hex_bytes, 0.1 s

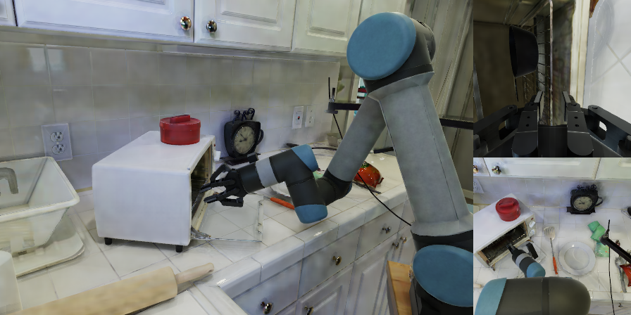R -60 357 782, -89 44 10, 44 90 -5, 24. Camera 441, 2 30 95, 100 -5 0

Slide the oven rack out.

8007FD840800800800B91
